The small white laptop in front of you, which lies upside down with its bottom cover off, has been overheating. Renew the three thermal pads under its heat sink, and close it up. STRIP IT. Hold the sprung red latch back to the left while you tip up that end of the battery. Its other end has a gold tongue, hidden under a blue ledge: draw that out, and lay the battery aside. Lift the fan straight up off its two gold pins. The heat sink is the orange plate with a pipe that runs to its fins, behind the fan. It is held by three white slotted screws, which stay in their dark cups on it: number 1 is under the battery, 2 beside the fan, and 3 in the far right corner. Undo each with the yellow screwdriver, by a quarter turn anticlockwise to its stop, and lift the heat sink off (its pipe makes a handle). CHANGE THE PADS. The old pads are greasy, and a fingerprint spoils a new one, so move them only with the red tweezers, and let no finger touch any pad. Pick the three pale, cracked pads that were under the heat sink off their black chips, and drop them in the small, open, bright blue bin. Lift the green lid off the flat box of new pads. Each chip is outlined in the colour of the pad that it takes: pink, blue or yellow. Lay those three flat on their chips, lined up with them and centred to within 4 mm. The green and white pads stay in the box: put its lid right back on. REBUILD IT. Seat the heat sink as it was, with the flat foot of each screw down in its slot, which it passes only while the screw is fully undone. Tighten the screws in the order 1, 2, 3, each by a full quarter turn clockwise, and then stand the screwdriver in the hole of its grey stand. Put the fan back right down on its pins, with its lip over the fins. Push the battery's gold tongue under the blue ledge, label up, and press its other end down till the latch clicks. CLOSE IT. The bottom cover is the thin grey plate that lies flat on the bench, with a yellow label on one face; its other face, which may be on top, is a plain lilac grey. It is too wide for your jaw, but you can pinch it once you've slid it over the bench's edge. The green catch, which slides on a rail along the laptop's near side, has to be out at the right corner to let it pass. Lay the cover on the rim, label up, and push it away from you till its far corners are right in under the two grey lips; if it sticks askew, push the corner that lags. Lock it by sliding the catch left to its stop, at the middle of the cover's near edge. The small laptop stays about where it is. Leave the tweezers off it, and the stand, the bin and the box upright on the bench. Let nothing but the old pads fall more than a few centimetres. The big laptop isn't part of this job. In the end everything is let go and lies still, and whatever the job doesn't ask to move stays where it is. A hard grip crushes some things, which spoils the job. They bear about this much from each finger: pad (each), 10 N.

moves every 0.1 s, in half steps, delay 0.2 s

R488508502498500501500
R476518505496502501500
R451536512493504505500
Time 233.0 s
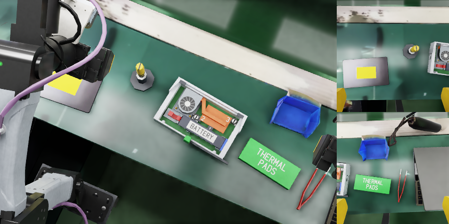C577 R584690269521587545592499460093 L456690322520587544592499460093

R435544514493506505500
R413554519491512504500
R403560520493516503500
R393570524491520504460
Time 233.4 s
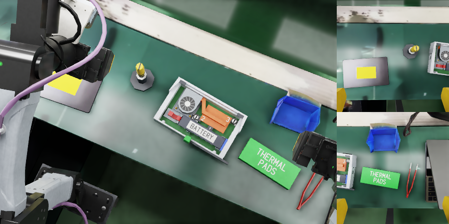C577 R572699272514592537593500464093 L456690322520587544592499460093

R394576526489526504460
R396578530489528504466
R396584536487530505486
R399590537485530506493
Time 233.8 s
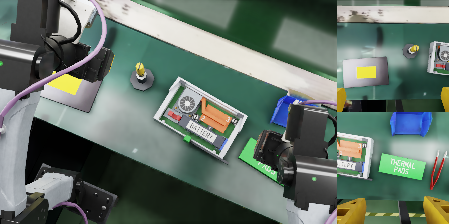C577 R550712276510595529593501464047 L456690322520587544592499460093

R400588536487528505500
R408580533490526506500
R413574529490524506500
R420568527490522506500
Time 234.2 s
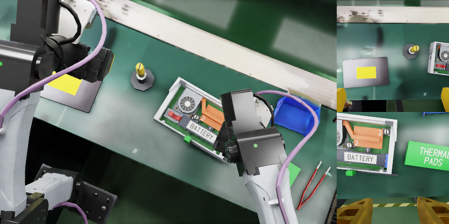C577 R532726281508598518591500459041 L456690322520587544592499460093

R421564522490520506500
R424556521490516506500
R426546520492514507500
R435538521495512508500
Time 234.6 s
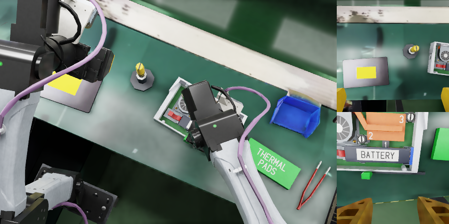C577 R520738284508599510588498453041 L456690322520587544592499460093

R444532522497512510500
R459530516497510508500
R472530511498508507500
R481524507500506504500
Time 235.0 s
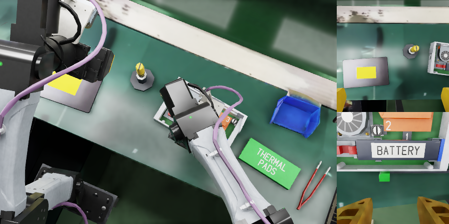C577 R512745287506600507587499450041 L456690322520587544592499460093

R486522503
R492520495
R495520487491502499500
R498518484491502499500
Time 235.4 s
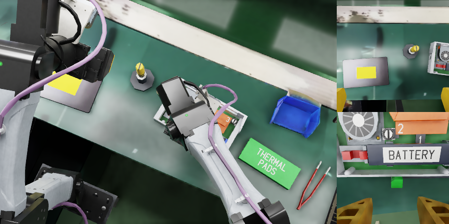C577 R510747289503599511586503449041 L456690322520587544592499460093

R498516484491502499500
R500516483491502499500
R498514484491502499500
R499514485491500499500
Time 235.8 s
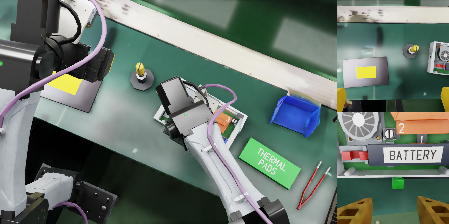C577 R510747289503599510586502448041 L456690322520587544592499460093

R500510489493500498500
R501506491
R502502493
R502500495
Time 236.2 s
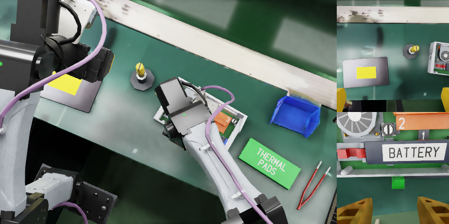C577 R509749288503600508585501448041 L456690322520587544592499460093

R502500495
R504500494
R504500494
R502500495
R503500497
R503500497
hold
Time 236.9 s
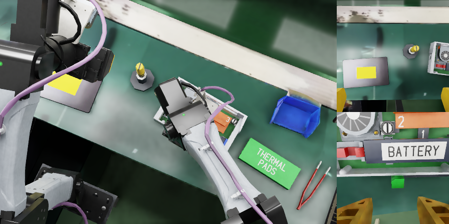C577 R509749288504600507585501448041 L456690322520587544592499460093

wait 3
R503510501
R506520500502500499500
R506528500
R505530507506500500500
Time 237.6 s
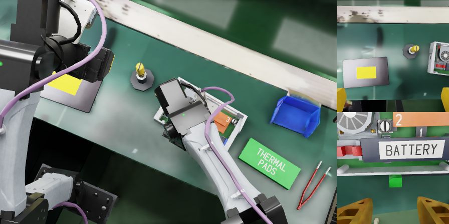C577 R510750286505600505585499448041 L456690322520587544592499460093

R499524520511500502500
R499520524514500503500
R497516527514500503500
R497514527511500502500
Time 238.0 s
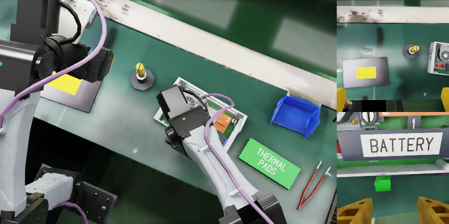C577 R511755284506600503585497448041 L456690322520587544592499460093

R496512527511500502500
R497514525511500502500
R498510522511500502500
R498506522511500500500
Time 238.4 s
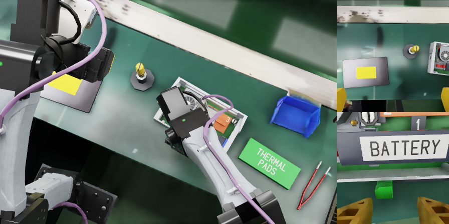C577 R511757284505600504585498448041 L456690322520587544592499460093

R497500525511500500500
R499500524509500501500
R499498524509500501500
R499496524511500502500
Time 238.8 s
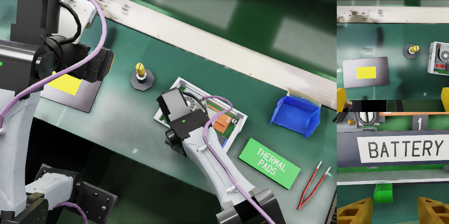C577 R511758284505600504585498448041 L456690322520587544592499460093

R498496522511500500500
R498496518509498501500
R502496510
R503496507
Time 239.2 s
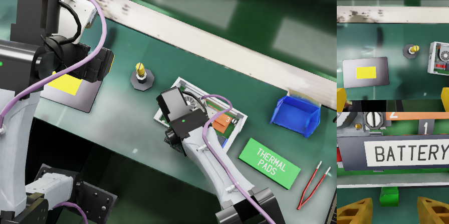C577 R510758286504600507585500448041 L456690322520587544592499460093

R503496503
hold
hold
hold
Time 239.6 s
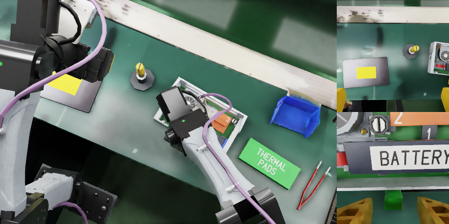C577 R510758287504600508586501448041 L456690322520587544592499460093

hold
hold
R510498492
R518498486
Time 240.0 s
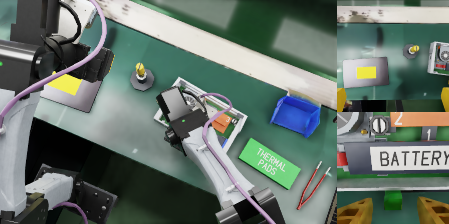C577 R510759287504600508586500449041 L456690322520587544592499460093

R531498480
R536490482
R537484484
R538484481
R540486480
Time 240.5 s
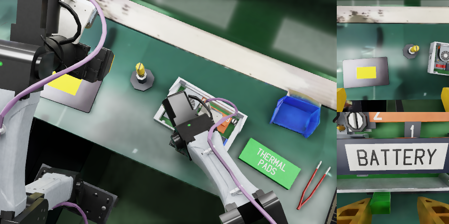C577 R515760283505600507586499449041 L456690322520587544592499460093

R538486481
R538486481
R538486481
R538488483
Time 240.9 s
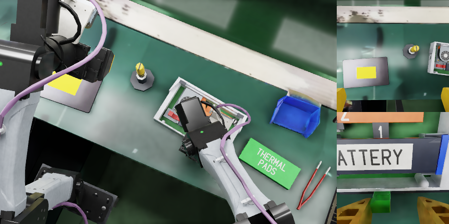C577 R521760280505600507586499449041 L456690322520587544592499460093

R537488484
R537488484
R535488484
R536490482
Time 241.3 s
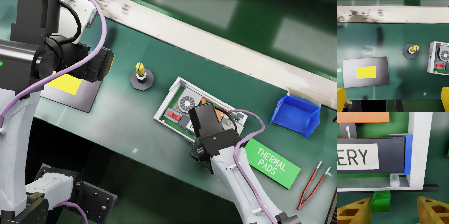C577 R527759276505600507586499449041 L456690322520587544592499460093

R535492480
R533492479
R531492481
R524492484
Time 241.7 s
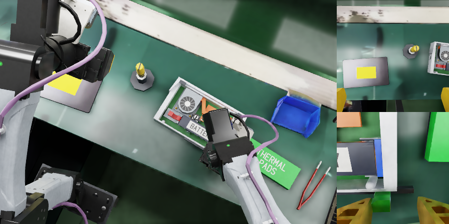C577 R532759273505600508586499449041 L456690322520587544592499460093

R519492488
R515494490
R513494491
R510494492
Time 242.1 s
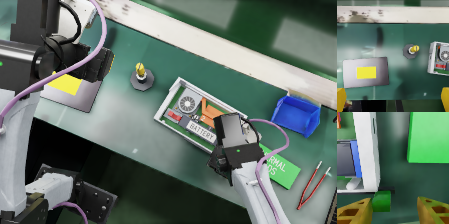C577 R536759272505600508586499449041 L456690322520587544592499460093

R504494494
R501494497
R501494497
R501494497
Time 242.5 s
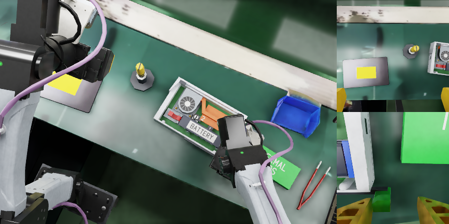C577 R537759271506600508586499450041 L456690322520587544592499460093

R501494497
R499496496
R497496497
R497500497
R497502497
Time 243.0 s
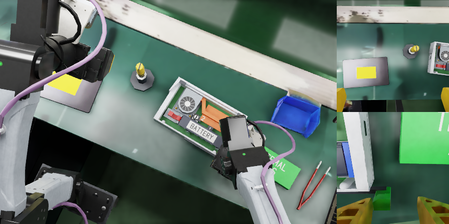C577 R538758271505599510586501449041 L456690322520587544592499460093

R497502497
R497502497
R497502497
R497502497
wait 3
R496500501 L509510496496502500500
R491500504 L517522494493502498500
R488500507 L534544487485504499500
R487500509 L549562483480506497500
R487490509 L569578480473508496500
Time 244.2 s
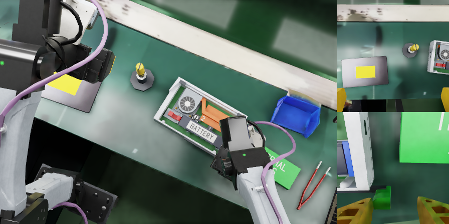C577 R538758271505599509586501449041 L458693321521589540591497459093

R488480509 L578594479466508496500
R491468510 L589606476461508494460
R492456512 L595610474460508492460
R491440516500492500500 L596604471462506489476
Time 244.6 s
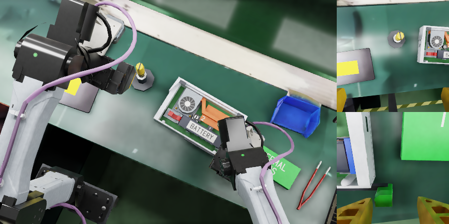C577 R537757270505600508586500449041 L469708316522595523587491452074

R489428517502482499500 L596598471463506488500
R484438525504454500500 L591590474465504488500
R477456530504430500500 L586586473465504488500
R473474536504406500500 L574580476468504489500
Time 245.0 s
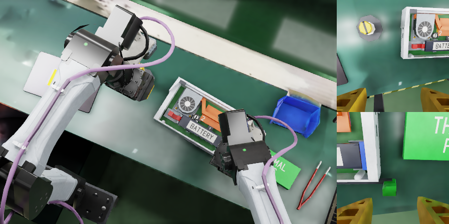C577 R536750273504599510589501453041 L482725312524597502584480450051

R469480542504394500500 L564578477470504490500
R467486549504386500500 L550574479477502492500
R465492554504384500500 L541572480480502493500
R466494556505382502500 L531564481484500493500
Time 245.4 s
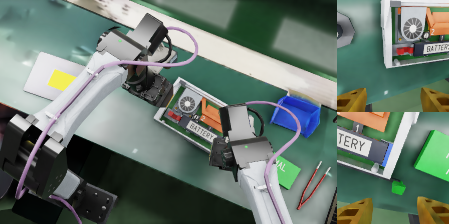C577 R534747277499599512600501496041 L492739310526596489582472450051

R467492558508382503500 L525558486487500494500
R467492558508388503500 L519550488490498495500
R467492553508394503500 L515544488492498497500
R471498548508406503500 L512536487492498497500
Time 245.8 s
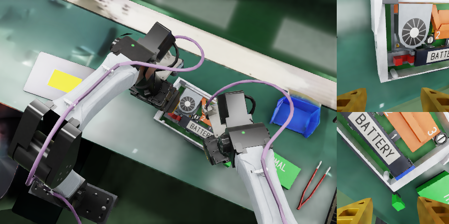C577 R530747283492599511587501549041 L494748309527595485581469450051

R474504538506416504500 L509528486492498497500
R480516527501438504500 L508518488490498497500
R485526523501456504500 L508512486490500497500
R488526520501474504500 L504510483489500500500
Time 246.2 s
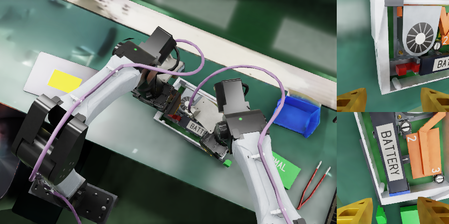C577 R527747288488599509561500579041 L495752310528595486581468450051

R491522521503484503500 L504508483489500500500
R490518519503492503500 L504506481489500500500
R491518516501494504500 L504506481489500500500
R492518514 L502504484491500499500
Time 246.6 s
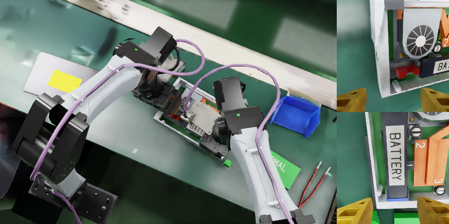C577 R526749289487599508553500585041 L496753310529595485581468450051

R494518511 L502502489494498500500
R494516511 L499502492
R494516511 L497502493
R493512509 L496502495
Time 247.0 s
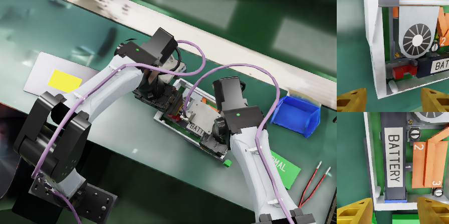C577 R526750289487599508552500585041 L497753309530594483580466451051

R495506508 L496502495
R496498506 L496502495
R500498504 L496502495
L496500495
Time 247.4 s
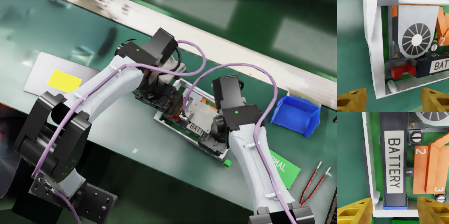C577 R525752290486599507551501586041 L497753308530594483581466452051

L497500497
hold
hold
hold
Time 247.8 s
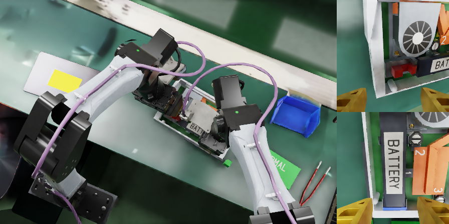C577 R525752290486599507551501586041 L496753308529594482581466452051

R499510503 L502512499
R499522503 L504524499
R500530504 L506534498
R500538500500502500500 L510538505
R502536495 L514530514507500495500
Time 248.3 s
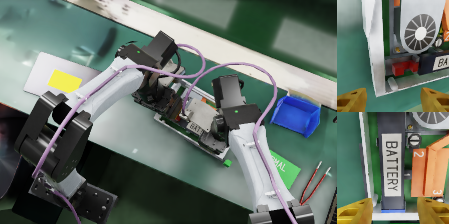C577 R525753291485599508551500586041 L495756305527594480581466453051

R502532493 L516522520508500493500
R500524496 L514516520510500492500
R502522495 L514516518508500493500
R502522493 L513514516509500495500
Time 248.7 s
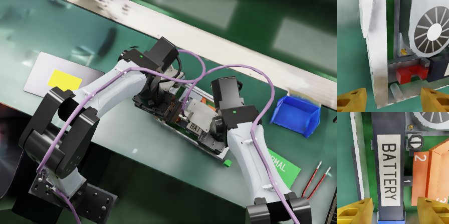C577 R525757292485599509551500586041 L496760305527594479581466453051

R503524490 L514514518509500495500
R502524489 L513514516507500495500
R502522489 L510514515507500495500
R502518489 L510510515507500495500
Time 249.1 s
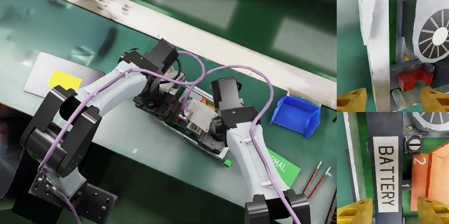C577 R525759292485598509551500586041 L496762305527594480581466452051

R502514489 L510506515507500495500
R502512489 L511502517507500495500
R502512489 L510502515507500495500
R502512489 L510502515507500495500
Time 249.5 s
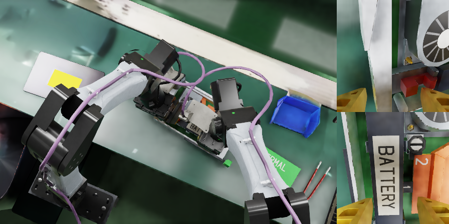C577 R525760292485598509551500586041 L496763305527594480581466452051

R502512489 L510502515507500495500
R501512491 L509502512505500496500
R502512489 L505502509
R502512489 L502500506
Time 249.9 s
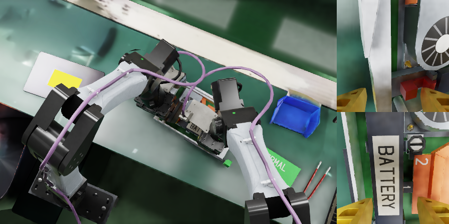C577 R525760292485598509552500586041 L497763306529594482581466452051

R502512489
R502512489
R500512489
R503512490
R502500489
R500490489
R500482489
R501472491
R502472493
R502474493
R502474493
R502474493
R502474493
R502474493
R500474496
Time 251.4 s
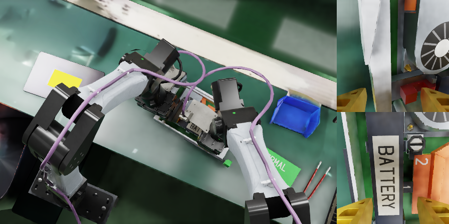C577 R525760291485598508552501586041 L497764307529594482581466452051

R499476503
R500480504
R500488504
R501496502
